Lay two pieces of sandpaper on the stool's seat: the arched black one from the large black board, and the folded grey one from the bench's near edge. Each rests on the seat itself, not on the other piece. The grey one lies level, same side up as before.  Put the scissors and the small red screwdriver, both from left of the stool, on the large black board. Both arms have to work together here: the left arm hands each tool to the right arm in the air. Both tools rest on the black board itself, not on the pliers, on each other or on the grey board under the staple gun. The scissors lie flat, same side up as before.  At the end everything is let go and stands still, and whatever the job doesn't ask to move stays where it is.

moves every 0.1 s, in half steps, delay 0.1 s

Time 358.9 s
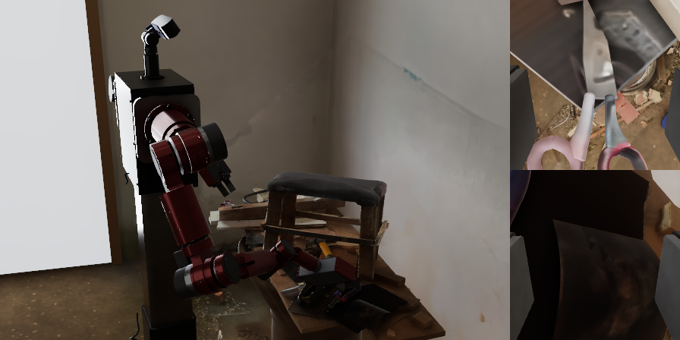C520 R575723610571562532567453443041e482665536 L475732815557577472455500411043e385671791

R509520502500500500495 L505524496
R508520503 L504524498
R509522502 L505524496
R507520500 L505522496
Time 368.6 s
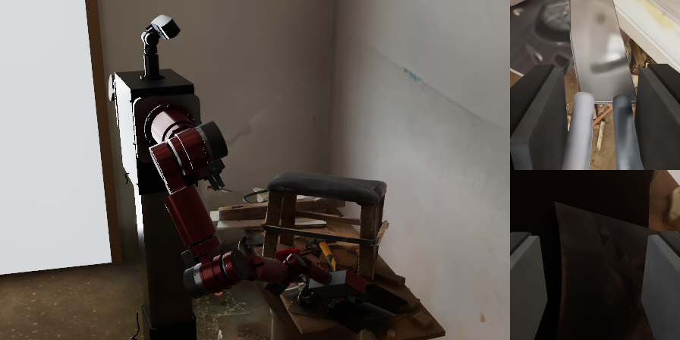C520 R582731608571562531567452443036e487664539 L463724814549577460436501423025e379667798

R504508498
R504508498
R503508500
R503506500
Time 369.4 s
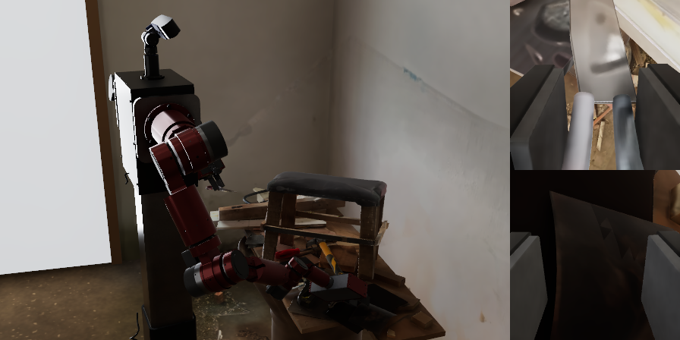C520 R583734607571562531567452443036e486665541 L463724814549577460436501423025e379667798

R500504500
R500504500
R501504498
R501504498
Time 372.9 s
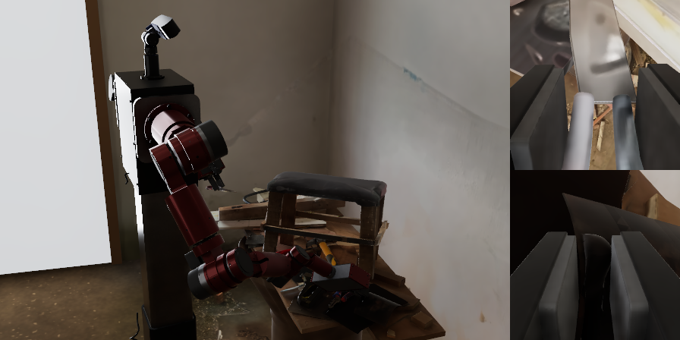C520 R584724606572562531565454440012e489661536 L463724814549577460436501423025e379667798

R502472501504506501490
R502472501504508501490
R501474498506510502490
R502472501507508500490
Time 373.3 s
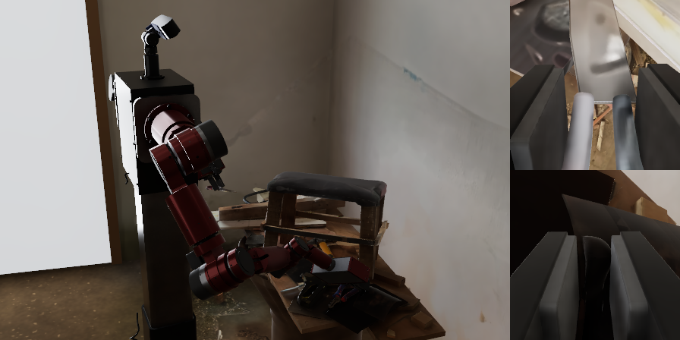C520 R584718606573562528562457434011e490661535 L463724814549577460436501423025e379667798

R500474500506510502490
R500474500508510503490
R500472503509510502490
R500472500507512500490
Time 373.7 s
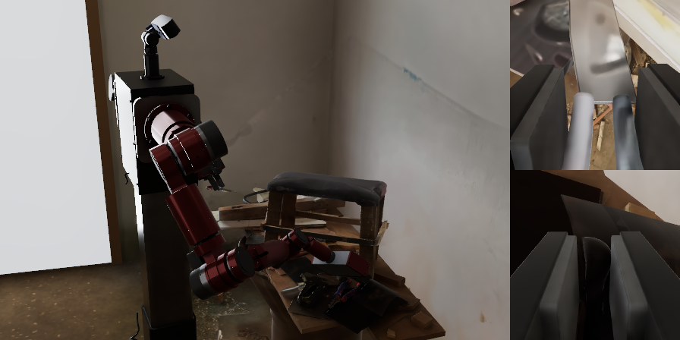C520 R585712606574562525557462427011e490661535 L463724814549577460436501423025e379667798

R499474502506510502490
R499474502508510503490
R502472501509510502490
R502472501507510500490
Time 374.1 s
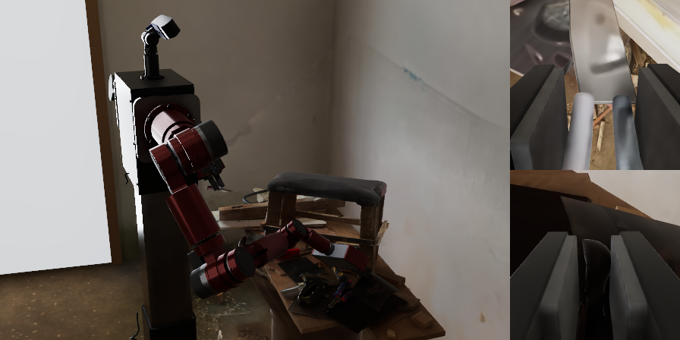C520 R584707606575562523552466422011e490661535 L463724814549577460436501423025e379667798

R500472503506512502490
R500472503508510503490
R500474503509510502490
R500476500507510500490
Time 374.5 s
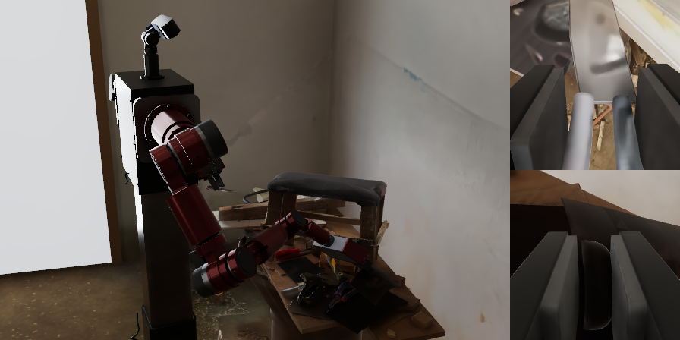C520 R584701606576562519545472415011e491662537 L463724814549577460436501423024e379667798

R500486503
R500496503
hold
hold
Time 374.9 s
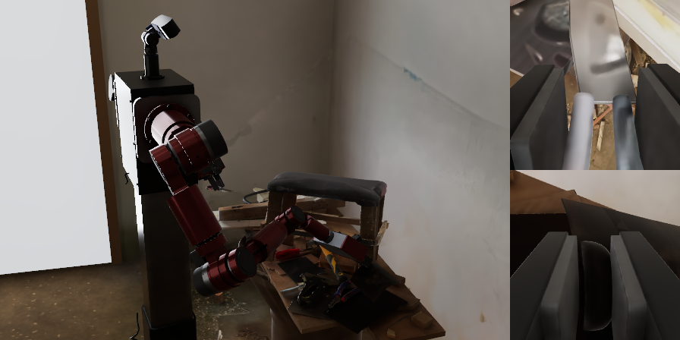C520 R584699606576562519543473414011e491662539 L463724814549577460436501423024e379667798

hold
R505496506e506502509
R518482523496502499490e520508534
R531462545491504496490e536512569
R538440573489504494490e549510596
R537420594488502496490e558502620
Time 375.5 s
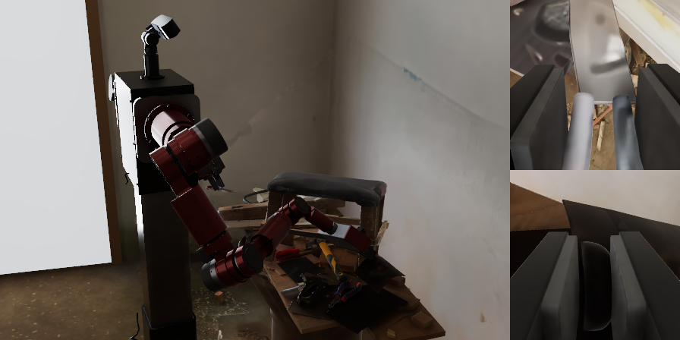C520 R590692614578562511540466415011e498663552 L463724814549577460436501423024e379667798

R528400610488498496490e560486634
R513386617485496497490e557470639
R497378615484494495490e550456638
R483378607485492497491e538446627
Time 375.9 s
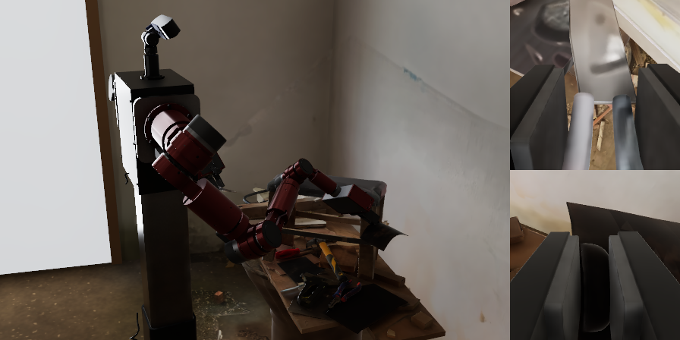C520 R593670636579561504540454421010e509658579 L463724814549577460436501423024e379667798

R475392588486492499491e525446608
R476414567488492499491e515454581
R482448541494494498491e508470546
R493480517e503488517
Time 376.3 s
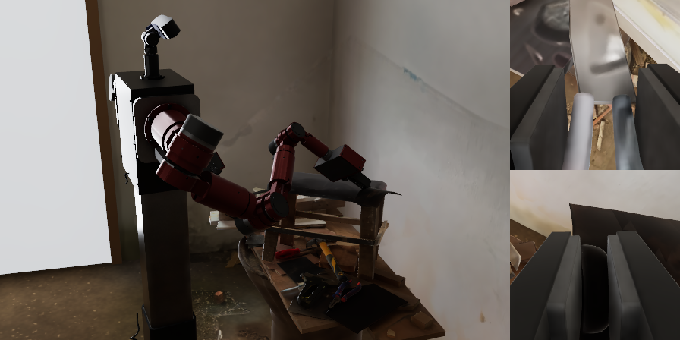C520 R589653649579561502543447427009e513650596 L463724814549577460436501423024e379667798

R500496503
hold
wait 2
R493500532502496501492e498494516
R476500614514482505492e490480547
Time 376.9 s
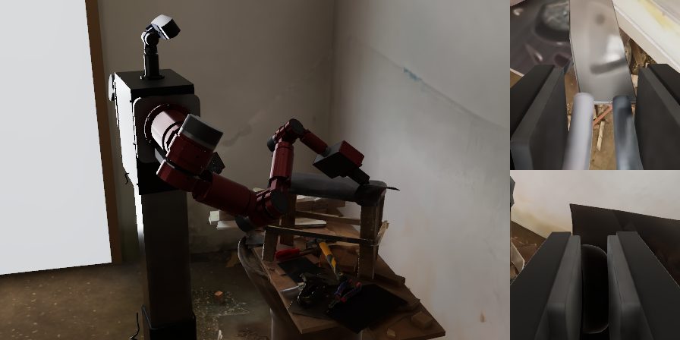C520 R588652651579561503544447428009e513648600 L463724814549577460436501423024e379667798

R447494694524468508492e480466577
R418488723526464512492e471456590
R409484698523468512492e468456581
R434486627517480507492e476470552
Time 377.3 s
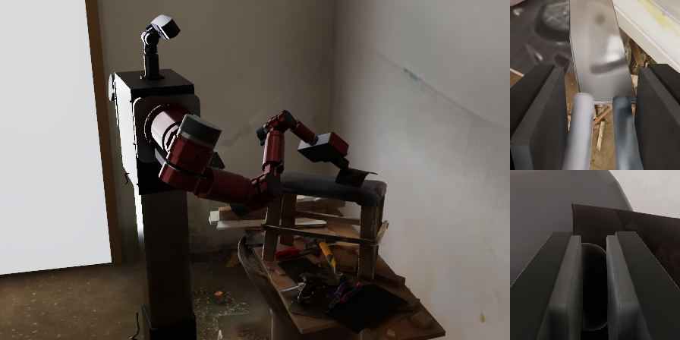C520 R573650696569564534566465433008e509642614 L463724814549577460436501423024e379667798

R473492547506494502492e490488520
R494498508
hold
hold
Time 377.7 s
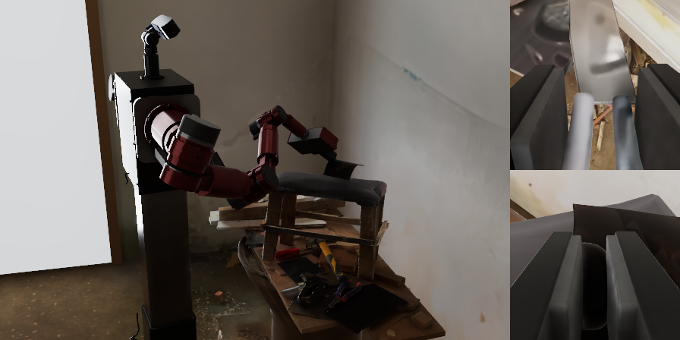C520 R570650702567563538568467434008e507639619 L463724814549577460436501423024e379667798

hold
R500512500
R500524500
R498530499502498501492
R498528499e507510483
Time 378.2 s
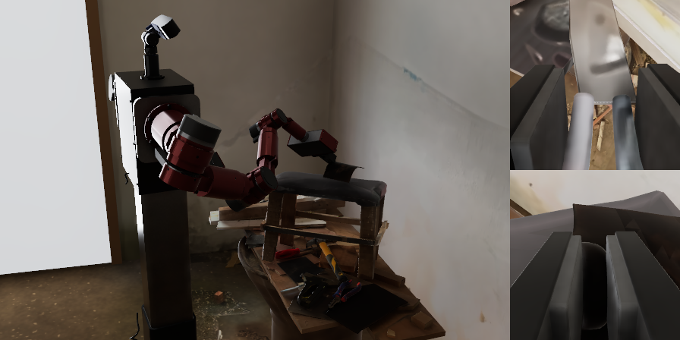C520 R569653702567563539568468434008e507640617 L463724814549577460436501423024e379667798

R500518497e511500488
R504514495
R501518498
R501520498
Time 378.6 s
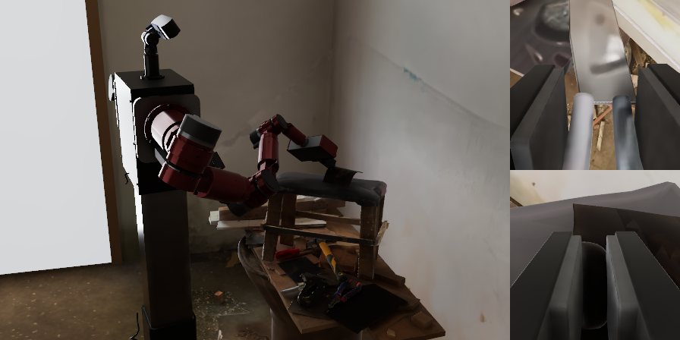C520 R569657702567563539569468434008e507642615 L463724814549577460436501423024e379667798

R500520500
R500512500499500502520
R501504498499500502520
R500500500500500500510
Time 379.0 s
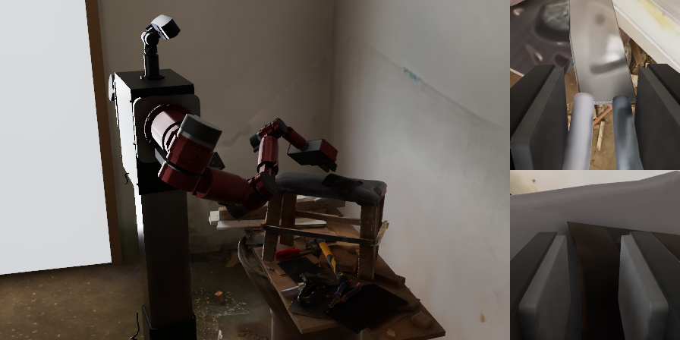C520 R569660702566564539569469435028e507643615 L463724814549577460436501423024e379667798

hold
hold
hold
R500490500500500500505
R500482500500500500505
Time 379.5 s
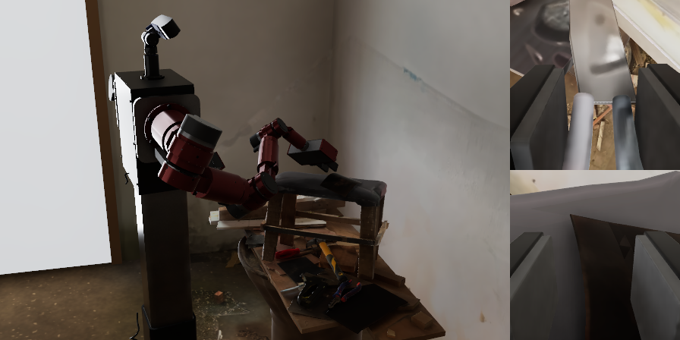C520 R569659702566564539569468434031e507642615 L463724814549577460436501423024e379667798

R500478500500500500505
R500478500
R502478501501500498506
R502478501501500498505
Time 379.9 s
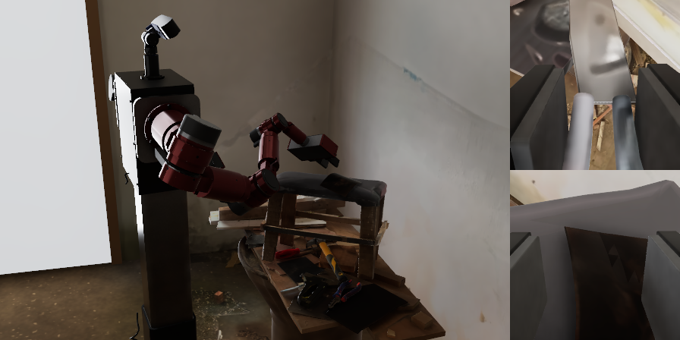C520 R570655702567564539568468434040e508640616 L463724814549577460436501423024e379667798

R500480500500500500505e514484501
R499480502e514482501
R503486500
R500496500
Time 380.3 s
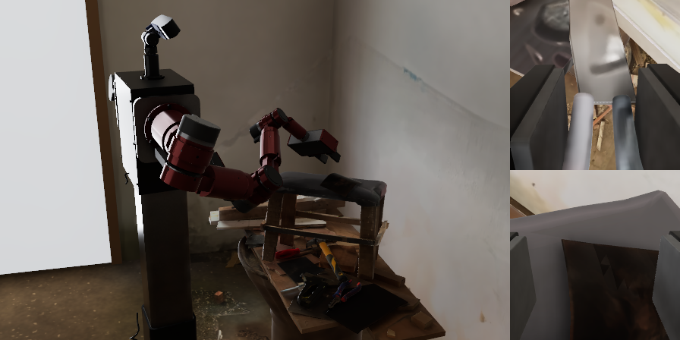C520 R569651702567564539569469434045e510638616 L463724814549577460436501423024e379667798

hold
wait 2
L506496482498506499490e504502498
L521488438497518500490e515506493
L539474390497530500490e529512487
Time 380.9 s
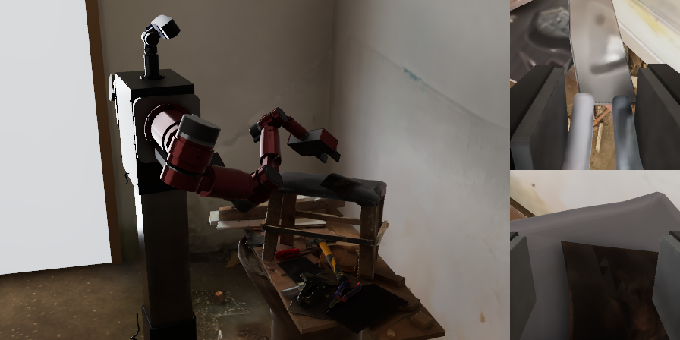C520 R569651702567564539568469434045e510638616 L465722807546577456431499427024e381668797

L546458353497540498490e543516482
L544444339498546496490e551516478
L536434343502546494490e555514476
L526432363503540492490e549512477
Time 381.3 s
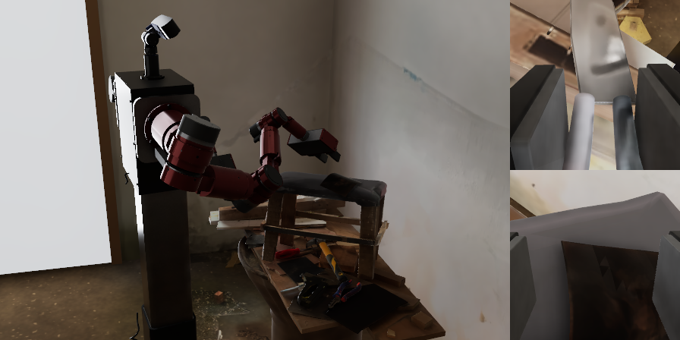C520 R569651702567564539568469434045e510638616 L473711774530576443411500454024e390670793

L517442396502530491490e540508480
L509462440500516493490e522504487
L504484478501506496490e506502495
L501498496
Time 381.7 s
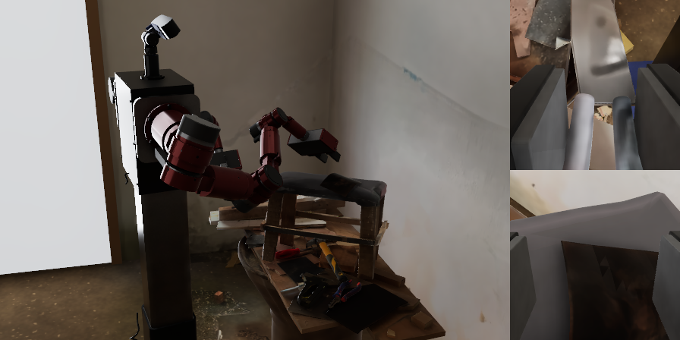C520 R569651702567564539568469434045e510638616 L475703760525576440406505467024e396672790

hold
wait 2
L498506489500500503490e502502494
L495522459497500508490e504510478
L492540420496502512490e506516458
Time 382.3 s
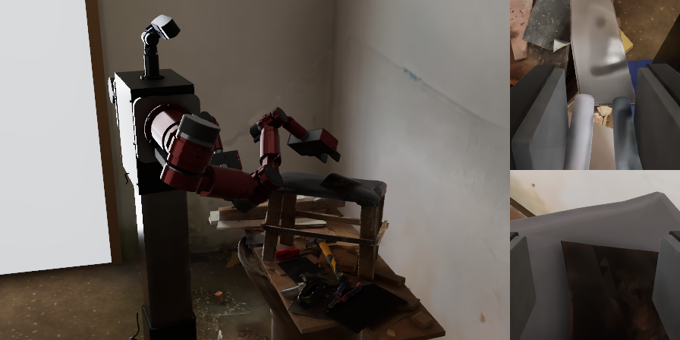C520 R569651702567564539568468434045e510638616 L475705756524576439406503467024e396673786

L488552385497504515490e508522439
L485550355497506515490e509522424
L482538335496508512490e510520413
L484520327494508508490e509516407
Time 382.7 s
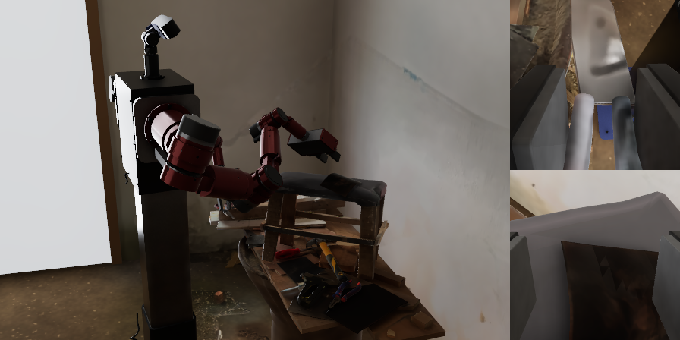C520 R569651702567564539568468434045e510638616 L472716727513577438405493471024e398677772

L487502329495508504490e509510407
L489484343497506498490e508504414
L494472366496504495490e505500426
L497470399496504495490e505496442
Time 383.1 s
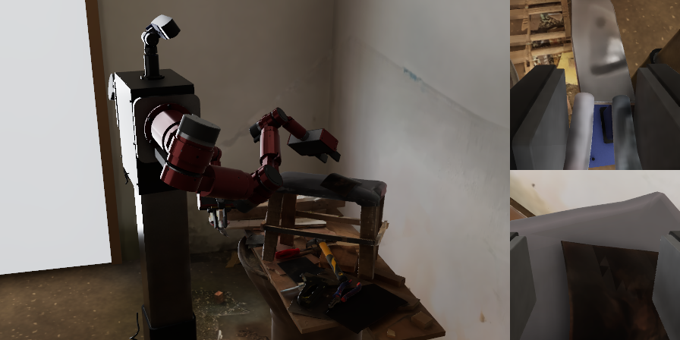C520 R569651702567564539568468434045e510638616 L471714694511576436404493475024e400678756

L499478440e503496465
L499492477e501498488
L501498496
hold
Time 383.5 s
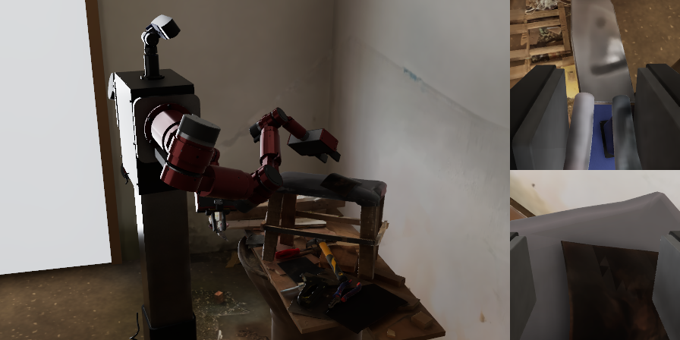C520 R569651702567564539568468434045e510638616 L471711687511575435403494476024e401678750

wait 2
R500498500e502500497
R500492500504496498500e511502486
R497484500508490496500e521506471
R491484496510486497500e529508457
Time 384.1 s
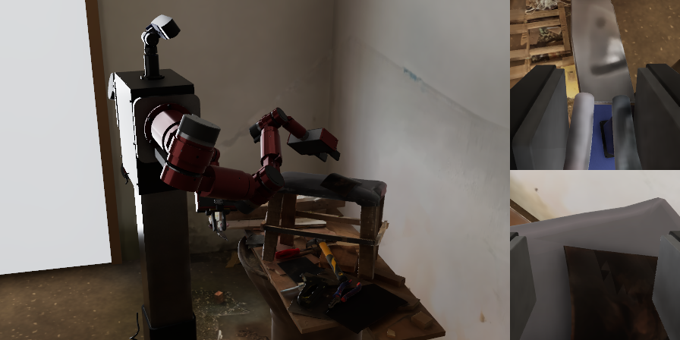C520 R569649702566561544571470436045e513638612 L471711687511575435403494476024e401678750

R482488494511480496500e534508443
R468494489508476496500e537508433
R454506481506474499500e536506427
R439516475506472502500e533506418
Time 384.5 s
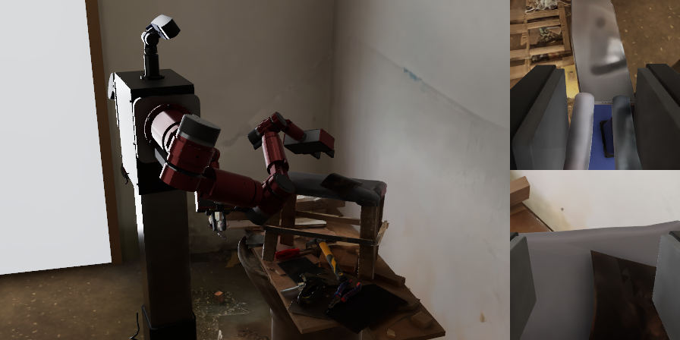C520 R560647701557556560581473448045e519640599 L471711687511575435403494476024e401678750

R426530465502470504500e528504414
R415542457498470506500e524502413
R405550450496472512500e519500417
R404552444495474514500e513498422
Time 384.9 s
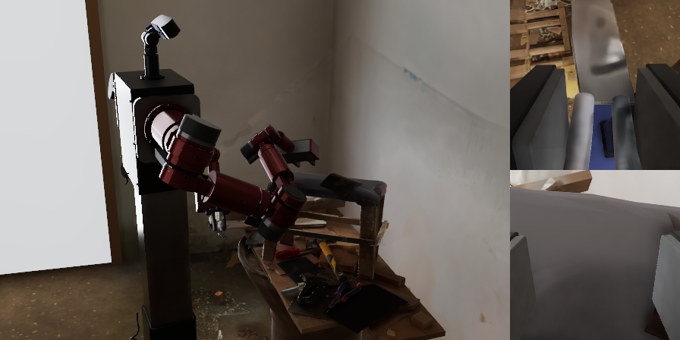C520 R540655694538559572593479469045e525640582 L471711687511575435403494476024e401678750

R413548443493476512500e509496430
R424544449493480512500e505494442
R441532459494486511500e504496458
R467518473495494506500e501498476
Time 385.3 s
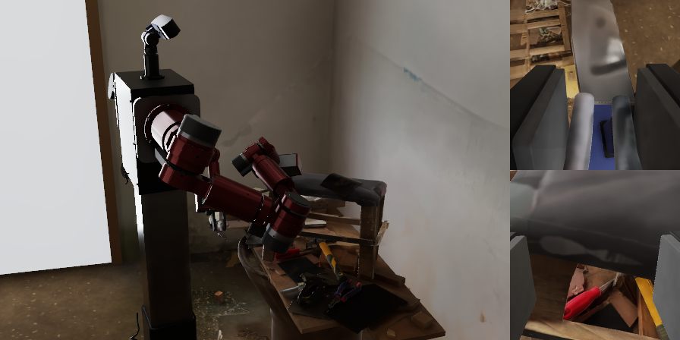C520 R524663684522564574598486483045e526640571 L471711687511575435403494476024e401678750

R490506490e500498493
R497502498
hold
hold
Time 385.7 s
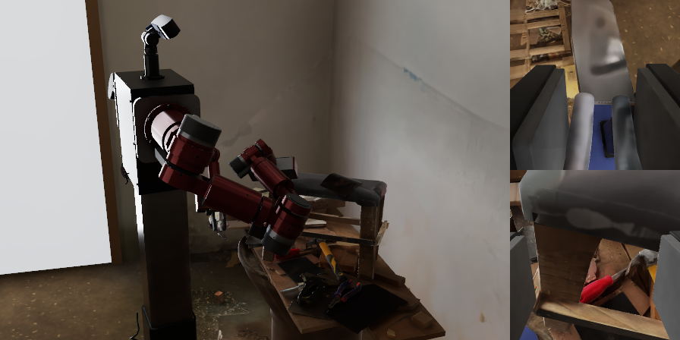C520 R522664682520565573598487485045e526640569 L471711687511575435403494476024e401678750

hold
R482522501496494502500e499502502
R431572506490478507500e495510506
R372622502483460513500e488518513
R335648485478452516500e484524518
R328646468479454519500e482526521
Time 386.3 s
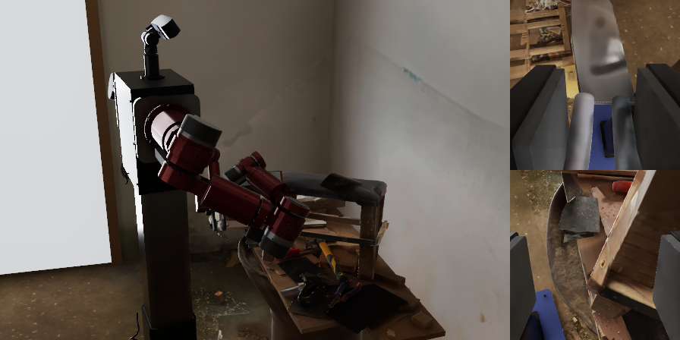C520 R496688682495574567599496513045e524643571 L471711687511575435403494476024e401678750

R349618459484462518500e483524517
R405572467489476512500e490516510
R465526487495490504500e495506506
R494504498
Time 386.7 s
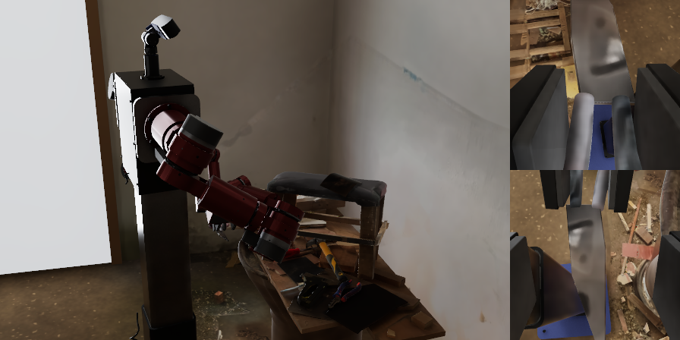C520 R475704676476578558595506531045e522646573 L471711687511575435403494476024e401678750

hold
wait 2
R498508503500500500493
R494518508499500502493
R493522510
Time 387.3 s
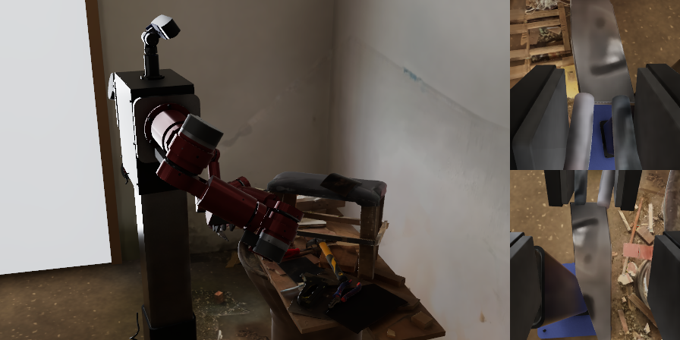C520 R474706676475578558595507531039e521647574 L471711687511575435403494476024e401678749

R496520509
R494520508e507490518 Le492500484
R493522510500498500500e509486522 Le491498481
R498520509
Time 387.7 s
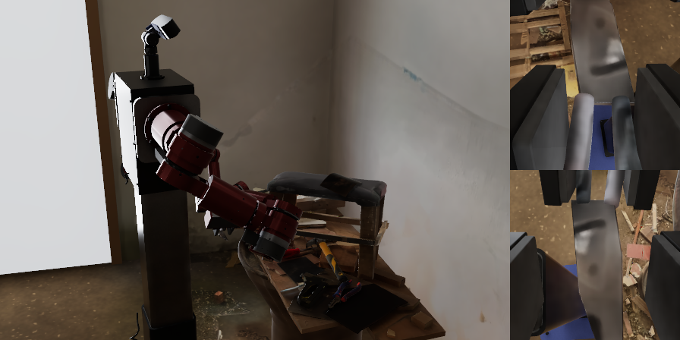C520 R473711679475578558594507532039e521647577 L471711686511575435403493475024e400678748

R497518508
R496510505499498502491
R497502500499498502491e504494508
R500500500500500497483
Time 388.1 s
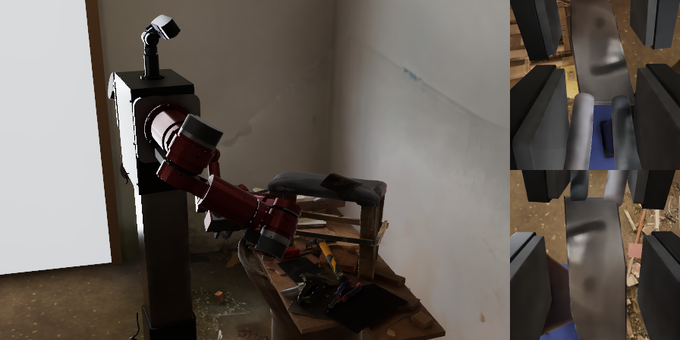C520 R473713680474578557594508533031e521647579 L471711686511575435403493475024e400678748

R500500500500500500483
R497498500502500501486
R500498500500500500491
R500500500500500500491
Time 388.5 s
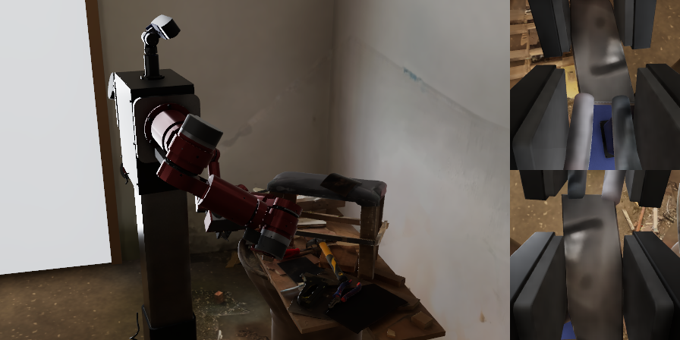C520 R473713679474578557594507533020e521647579 L471711686511575435403494476024e400678747

R500500500500500500491
hold
L500500500498500499516
L500500500498500499516
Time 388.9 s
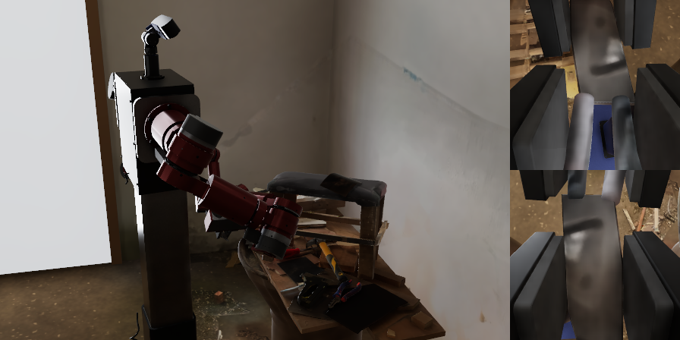C520 R473713679474578557594508533020e521646579 L471711686512575435403494476029e400678747

L499502502500500500506
hold
hold
hold
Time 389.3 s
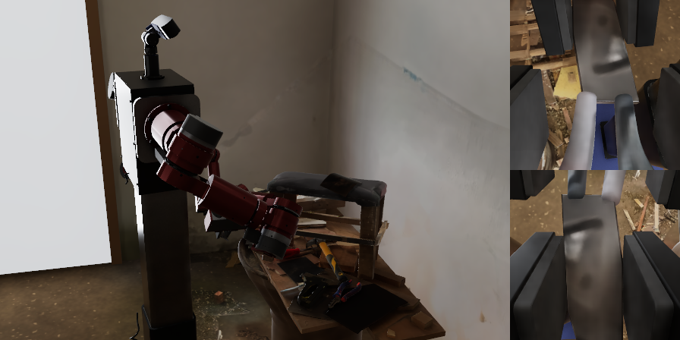C520 R473713679474578557594508533020e521646579 L471711687512575434403494475039e400678747

L500490500500500500506
L500482503500500500506
L500482503
L502484501500500500507e501496481
L502486501500500500507e501496478
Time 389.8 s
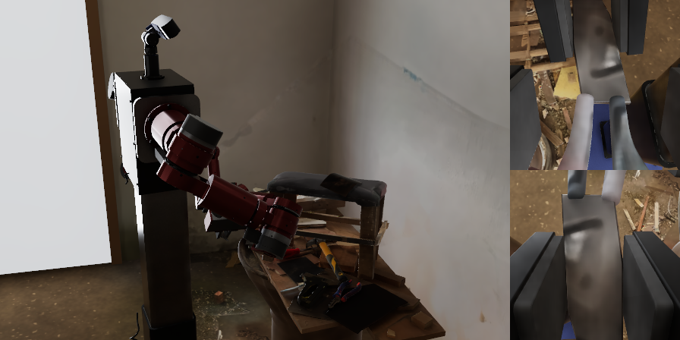C520 R473713679474578557594508533020e521646579 L470708687511575435403494476050e400678747

Re506490505 L502484501
Re508490506 L500488503
R502490501 L503482502500500500506
R499480502 L502474504500500500506
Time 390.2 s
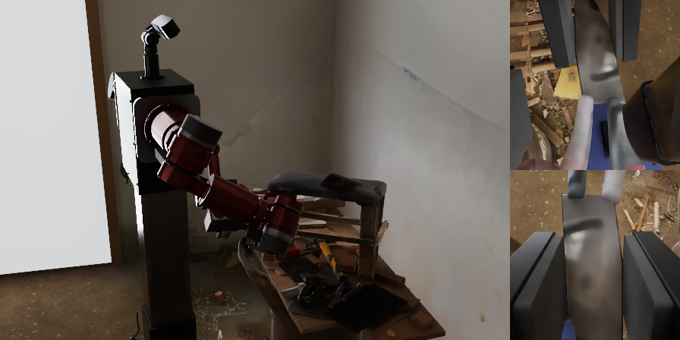C520 R473712679474578557594508533020e522645580 L470705688511575435403493476056e401677744

R500476500 L502472504498500499507e506496482
R500474500 L502476504498500499506e505494479
R502484501 L503486500
R502496501 L501496498
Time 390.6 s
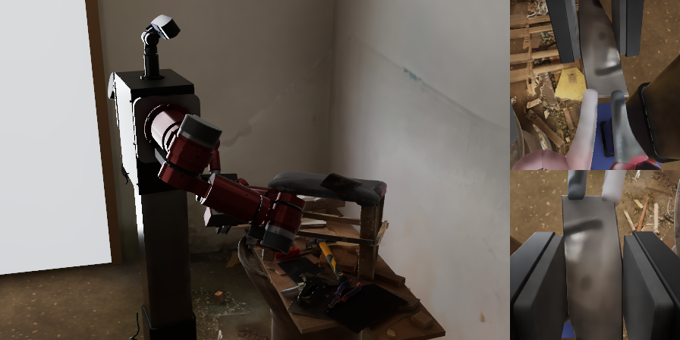C520 R473708679474578557594507533020e524643580 L471700689512574434403494476063e402676742

hold
hold
R509504494e503498492
R535518473501504498490e507496463
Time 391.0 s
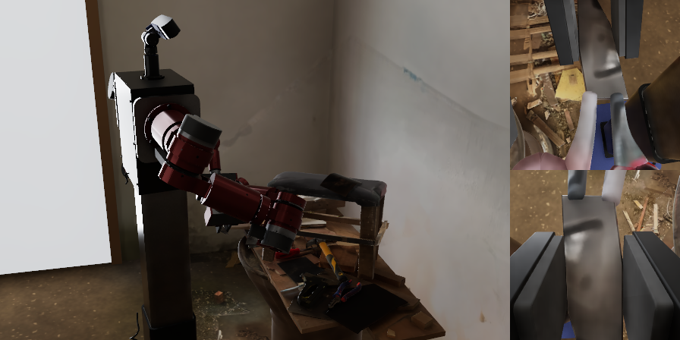C520 R473708679474578557594508533020e524642577 L471700689512574434403494476063e402676742

R568532445501508498490e509492427
R588542421500510497490e508486402
R596542404501512496490e502482390
R591538396500512497490e493476385
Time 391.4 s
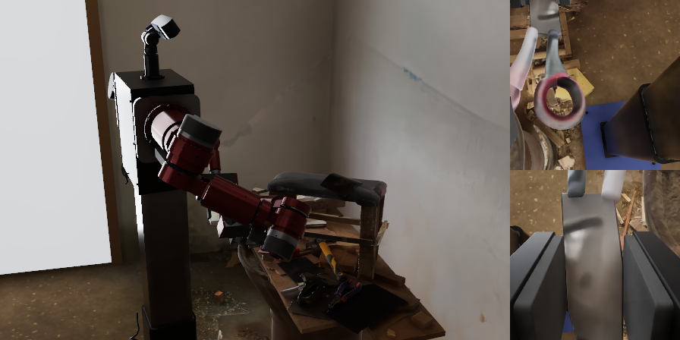C520 R490715664479577560596505528020e525640561 L471700689512574434403494476063e402676742

R579532399500512497490e486476398
R559522417501510496490e483478418
R536514444500506497490e488484452
R514506478e496494482
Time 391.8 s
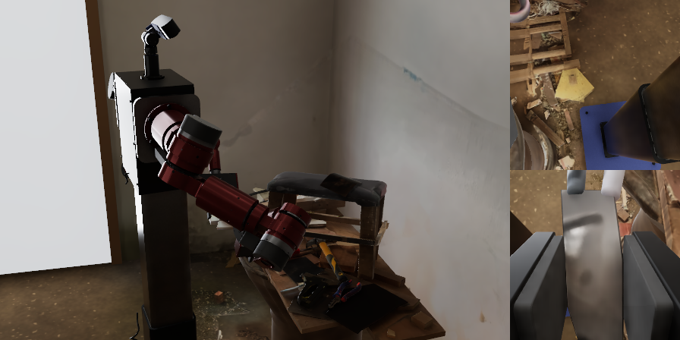C520 R502720647484577562598502522020e523636544 L471700689512574434403494476063e402676742

R504500495
hold
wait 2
R520504497497506500490e503498500
R573514489497520500490e500492493
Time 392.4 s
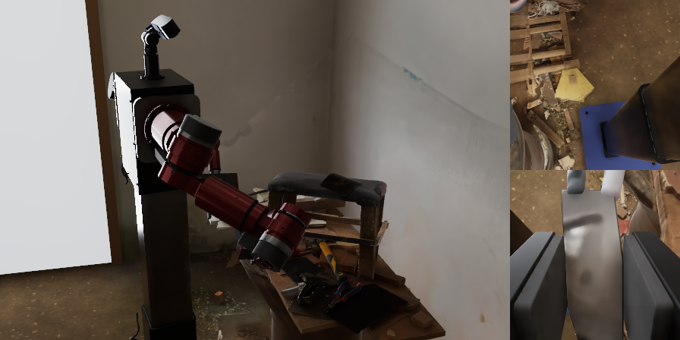C520 R504720647485578561598503520020e522635542 L471700689512574434403494476063e402676742

R641520474497538500490e499486484
R697520451496554499490e497482478
R733506430500566497490e495480474
R745488407504570495490e494478471
